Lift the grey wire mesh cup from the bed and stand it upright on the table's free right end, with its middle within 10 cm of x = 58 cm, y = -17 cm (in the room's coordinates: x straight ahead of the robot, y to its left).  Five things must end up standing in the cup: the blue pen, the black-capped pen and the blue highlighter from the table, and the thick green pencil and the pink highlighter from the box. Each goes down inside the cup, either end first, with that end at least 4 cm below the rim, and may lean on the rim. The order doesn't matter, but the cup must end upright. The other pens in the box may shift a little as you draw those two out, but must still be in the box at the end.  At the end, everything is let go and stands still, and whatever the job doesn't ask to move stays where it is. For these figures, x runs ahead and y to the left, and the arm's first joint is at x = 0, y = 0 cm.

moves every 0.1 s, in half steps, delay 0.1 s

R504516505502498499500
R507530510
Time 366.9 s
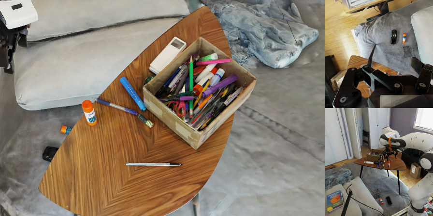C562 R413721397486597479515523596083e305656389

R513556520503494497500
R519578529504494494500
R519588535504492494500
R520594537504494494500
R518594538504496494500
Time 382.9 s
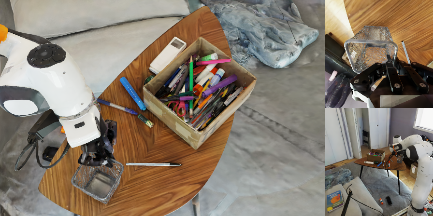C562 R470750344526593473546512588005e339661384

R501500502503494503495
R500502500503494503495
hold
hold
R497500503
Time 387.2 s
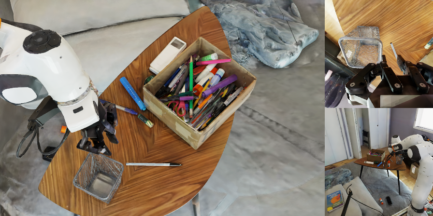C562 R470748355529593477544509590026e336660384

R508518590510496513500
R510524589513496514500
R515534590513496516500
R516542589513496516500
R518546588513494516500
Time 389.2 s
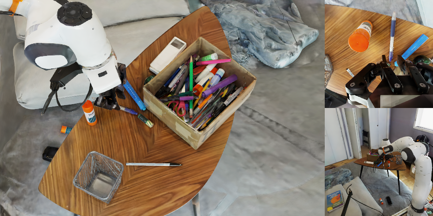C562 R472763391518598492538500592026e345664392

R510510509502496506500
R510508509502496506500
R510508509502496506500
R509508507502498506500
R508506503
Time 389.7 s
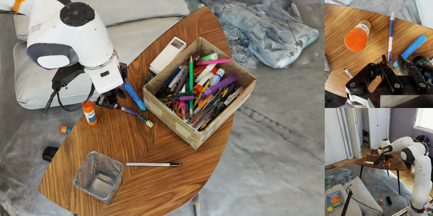C562 R472763392517598493537500593026e346664393

R504504498
R500500496
R498498494
R497496497
R496498500
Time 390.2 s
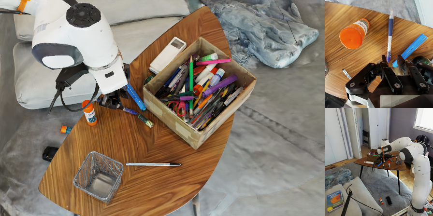C562 R474764392516599494537500593026e348666394

R496498502
R496498502
R496498502
R496498502
R496498502
R496498502
R496498502
R496498500
R496498500
R496500500
R496502500
R496502500
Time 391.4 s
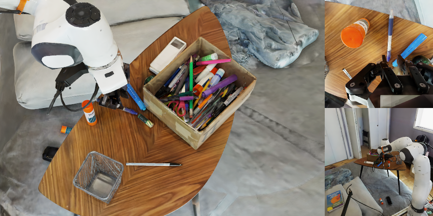C562 R474764392516599494537500593026e348665394

R496502500
R496502500
hold
hold
hold
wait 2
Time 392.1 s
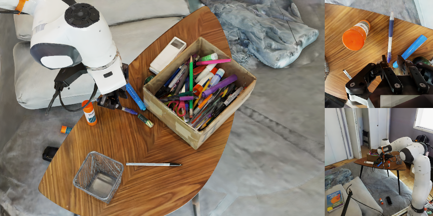C562 R473764392516599494537500593026e347665393

hold
R504508500
R506516499
R511532500
R515548500
R520556500
R524560500
R524552500
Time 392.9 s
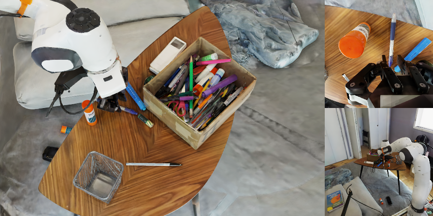C562 R472769392515599494538500593026e349666394

R522544501
R522536501
R520532500
R520526500
R518524501
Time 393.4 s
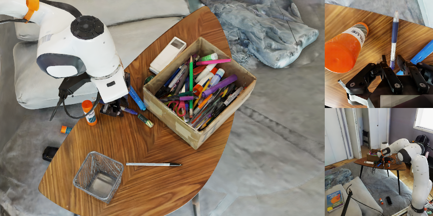C562 R473775392515599493538501592026e351668395

R518518501
R518516501
R517516499
R517516499
R517516499501496497474
R514516498499496498474
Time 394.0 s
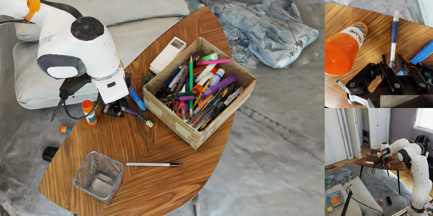C562 R474775392515599494538500593025e352668395

R511518500500498500476
R507518501500498500486
R506518504498500501489
R505518502498500501489
R505518502498500501489
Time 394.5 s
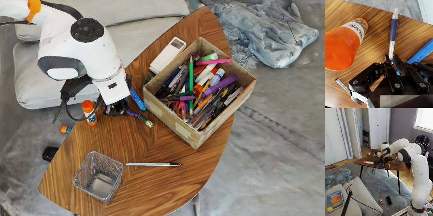C562 R475775392517598494536499593011e351668395

R505518502
R505518502
R505518502
R505518502
R503502503
R503488503
R499446503499496498490
R496406502500492496490
R487364499503484488490
R473334492505476482490
R463364490504480489490
R451374482507474486490
R447384479507468482490
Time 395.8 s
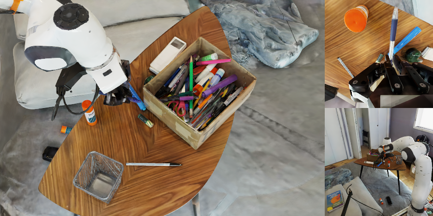C562 R477754392528596500525493597011e342663390

R451390473509462476490
R456390469512460471490
R458398464513458470490
R461408460513458468490
R466420456514456468490
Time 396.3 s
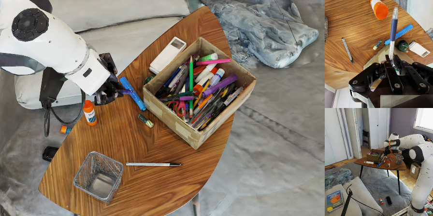C562 R474738386540591512502486599011e331658384

R470428452514456466490
R473436448512456467490
R475442448512458467490
R476448449512456467490
R473454453513454468490
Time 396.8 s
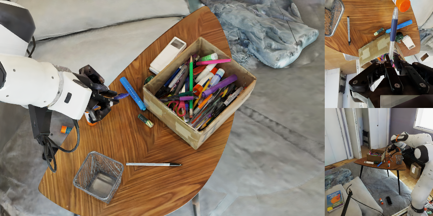C562 R472727375553579531473481594011e324657379

R474458455515452470490
R476456454515452470490
R480458454514452468490
R487462449512452467490
R488474446512452467490
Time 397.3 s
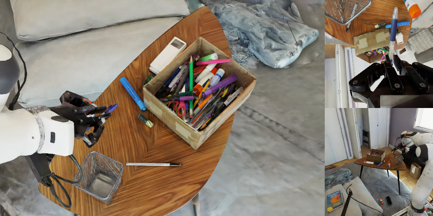C562 R468723364557564552446482582011e324657375

R490482446510452467490
R490490447509454470490
R491496454508458473490
R496498465506464478490
R496500476505468481490
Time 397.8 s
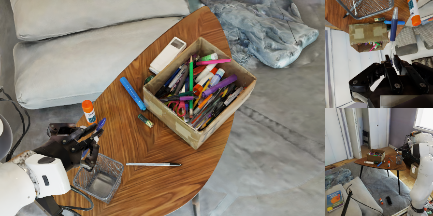C562 R464723353553548570424490564011e335660375

R496500486504472483490
R494496492503476486490
R493492494503478488490
R489488496502478490490
R490488498505480491490
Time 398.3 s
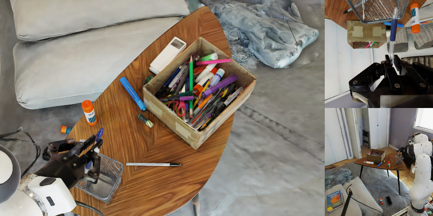C562 R464727349548541578416497554011e347665373

R491490499505480491490
R493488503503482492490
R493484505502486495490
R495478509501488497490
R494474511502490499490
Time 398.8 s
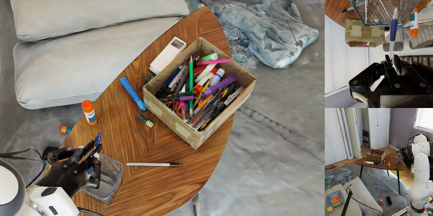C562 R463729347545538580413500549011e351667371

R492472512502492499490
R491472510502492499490
R492476508502494499490
R493484503
R494492501
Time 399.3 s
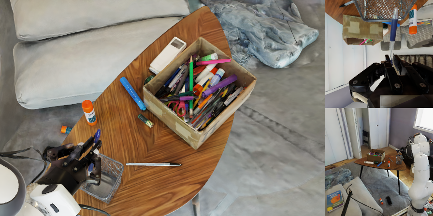C562 R463726348543537582411501546011e352668371

R496498500
R496502502
R496502502
R496502502
R496502502
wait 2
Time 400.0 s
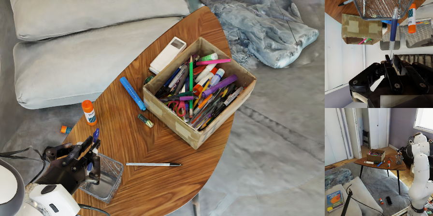C562 R463726348543537583411500546011e352668371

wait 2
R497508499500498500490
R496518495
R494542492500496500490
R493568490500494500490
R493592490
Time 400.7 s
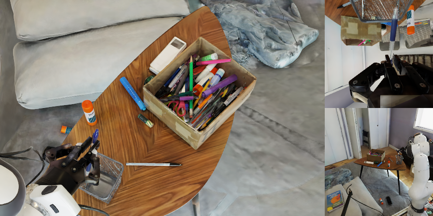C562 R462728348541538583411499545011e352668371

R497608493
R498600496
R502586499
R506556498501500493490
R507534497501500493490
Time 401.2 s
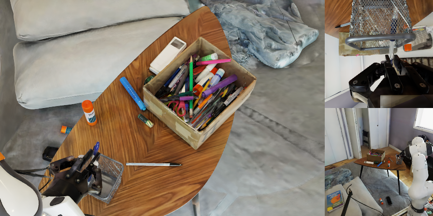C562 R460744347538540584410497543011e358672370

R509516496502502490490
R509506496502502490490
R509504496502502490514
R509504496502502490512
R509504496502502490512
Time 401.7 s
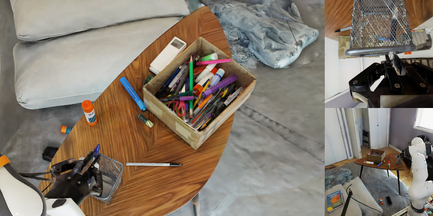C562 R460747347537540584409496542015e360673369

R510504498502502490500
R507506497501502493500
R504506498
R502504499
hold
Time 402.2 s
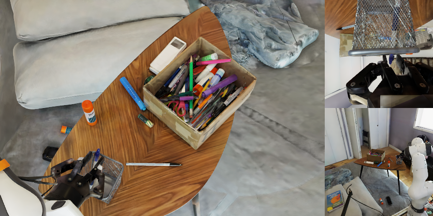C562 R461747347539538584410499543023e360674369

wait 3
R499488492
R496476486499502503500
R498456475495508509500
R498438466493514514500
R511436469486524523500
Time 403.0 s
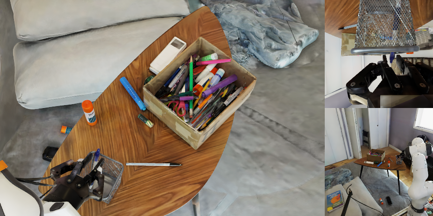C562 R462746345541538583411500545023e359673369

R521442478483530531500
R535460496480534535500
R545478509479534537500
R551500517480536539500
R554514518480538539500
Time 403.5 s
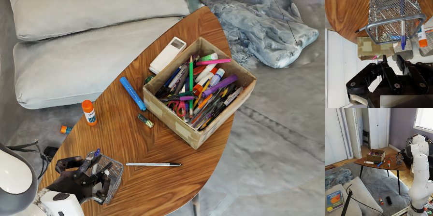C562 R469738341549553569422492562023e353668373

R557526517482538538500
R559534516482538538500
R561538515480538539500
R565544514479540537500
R570550511477540538500
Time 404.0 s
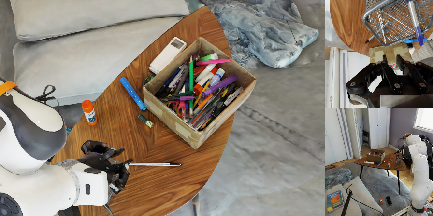C562 R480744346550570551441485579023e353668380

R572554510475540539500
R569556507475540539500
R568556506475540539500
R551540498480530528500
R548536495479528527500
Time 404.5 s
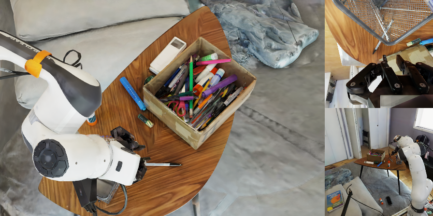C562 R491753351543585532463484592023e361673388

R542530491479530527500
R535522489480526524500
R534522494480526524500
R529522496480526524500
R524520496482524525500
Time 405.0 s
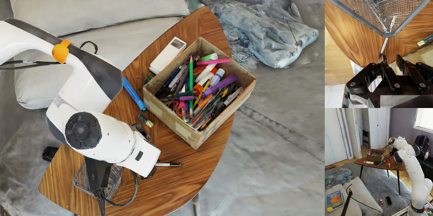C562 R497759352535592519480488597023e368680392

R518516497485520522500
R513512494485520522500
R510512493484522524500
R509510496482522525500
R507506497485518522500
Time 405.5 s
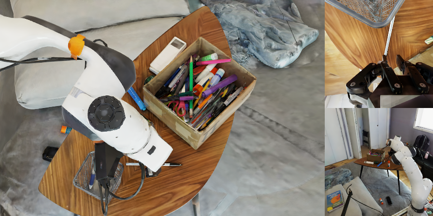C562 R500763352527596509492493599023e373686395

R507506497486516519500
R505506496486514519500
R502502495487512516500
R501498493490508511500
R501496491491506508500
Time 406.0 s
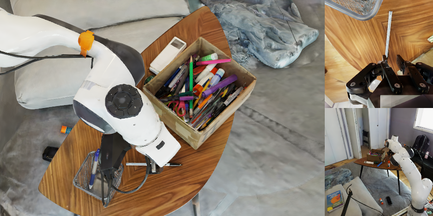C562 R501765352521598503500497600023e376690396

R497494493492504508500
R497492493494504507500
R498494496496504506500
R499498498497502503500
hold
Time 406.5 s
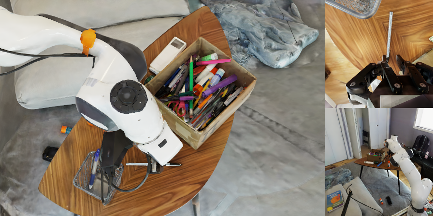C562 R501764352518598500502499600023e377692396

hold
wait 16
R501504502
R503510503
R510526502
R514542503
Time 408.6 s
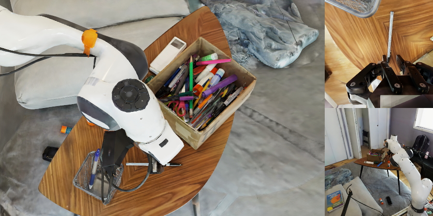C562 R501765351517598500502500600023e378693396

R515552500
R518558497
R521554493
R522548495
R522540495
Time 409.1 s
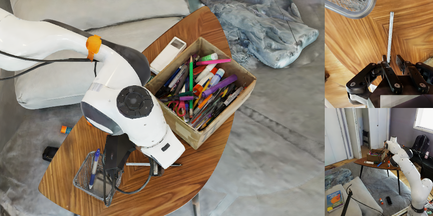C562 R501771352516599501502499600023e379695395

R519536494
R519530494
R517526495
R517520495
R515518496
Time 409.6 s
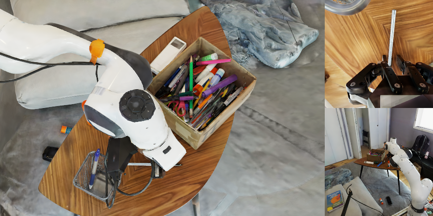C562 R502775352515599501502499600023e380696395

R515518494
R515518494
R515518494498500496477
R513518494497498497477
R509518496497498499480
R505518502498498501489
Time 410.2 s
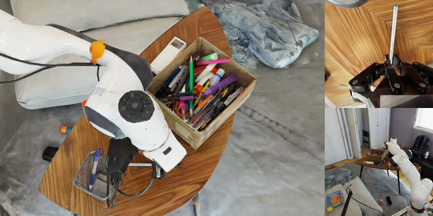C562 R503775351517598500503499600010e380696395

R505518502498498501492
R505518502498498501492
R505518502498498501492
R505518502
R505518502
R505518502
R505518502
R505502502
R505488502
R504450509502492495492
R504412514507488491492
R498372525514478481492
R488342533519470472492
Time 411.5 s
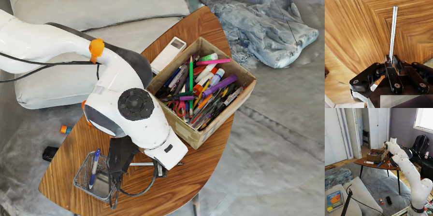C562 R504771352520598501499500600009e379695395

R474334540523464468492
R455338543527462467492
R440356539529462466492
R430372535529460466492
R422388525529460466492
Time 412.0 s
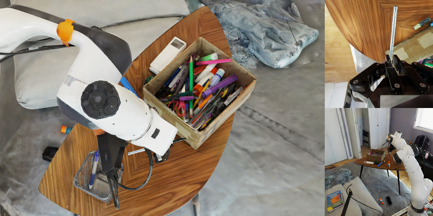C562 R504745356537591517477491597009e369681391

R415400519527460467492
R411410510527460467492
R407418505526458465492
R400430501527458467492
R396438497527456467492
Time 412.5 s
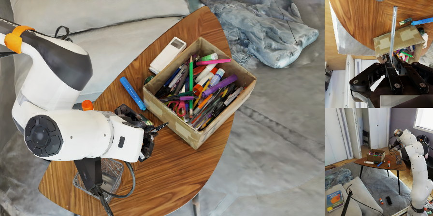C562 R494728355549578538453486587009e355669384

R395446493527456467492
R395452489526456465492
R399462487526458465492
R402470485526458465492
R427476497519470474492
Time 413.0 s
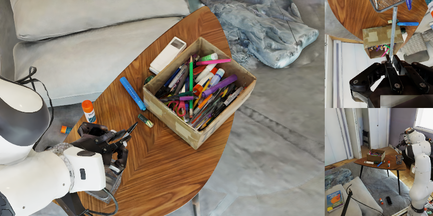C562 R479721349551560561430487571009e347665376

R434484498518470475492
R442490501518470475492
R446492501517472478492
R453502496515474480492
R460506498514478481492
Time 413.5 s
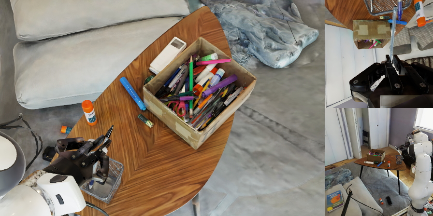C562 R469721346548546575418493557009e347665371

R468506501513478484492
R473506503510480487492
R476502504509484490492
R480500504507484491492
R482498503507484491492
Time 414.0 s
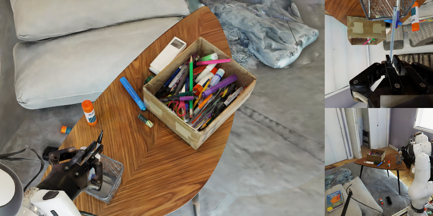C562 R465724345545537581413497549009e351668368

R482496503507486491492
R486494502506488493492
R488490503505490496492
R489484505504492498492
R491482504502492499492
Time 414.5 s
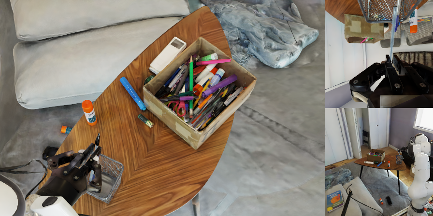C562 R464727344543533584411500546009e353669366

R489482505502494499492
R489482505502494499492
R490486502
R492492501
R496496500
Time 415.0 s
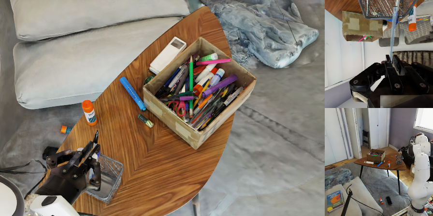C562 R463725345541532585410500544009e353670366

hold
hold
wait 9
R501510502
R501520502
R501548502
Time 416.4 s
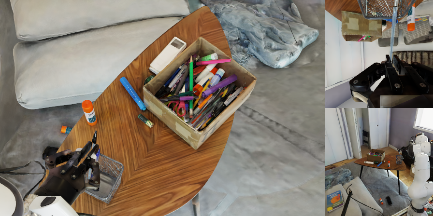C562 R463725345541533585410500543009e354670366

R501574502
R498594501500500500492
R498606501
R498582501
R501568502
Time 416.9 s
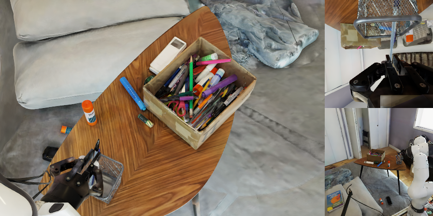C562 R462738345538534586409496542009e358673365

R504556500499504494492
R504540498501506493492
R506530498501506493492
R506518498501506491492
R508508499501506491492
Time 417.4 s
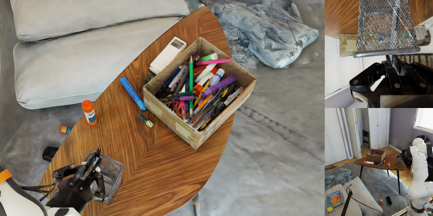C562 R461747345537535586409495541009e361676365

R508504499501506491514
R508502499501506491513
R508502499501506491512
R508502499501506491510
R506500499501506493500
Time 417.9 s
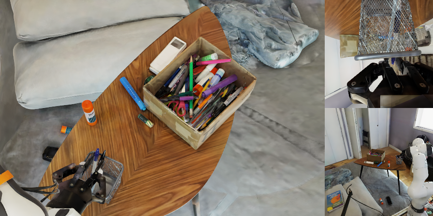C562 R462748345537535586409496541020e362676364

R503498501502506495500
R499494503
R497492503
R497492503
R499494503
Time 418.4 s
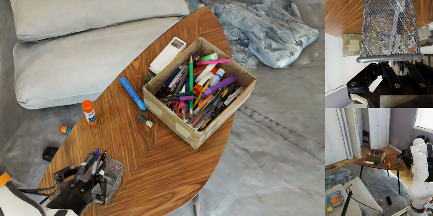C562 R463749345541533585410498544021e361676364

hold
hold
R498492494
R497478488
R509452492500504504500
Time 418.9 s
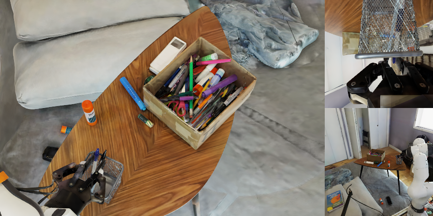C562 R462747345541533585410499544021e359674364

R522428495499508509500
R543426514499514513500
R563434534499518518500
R572446552499520518500
R578464564502520519500
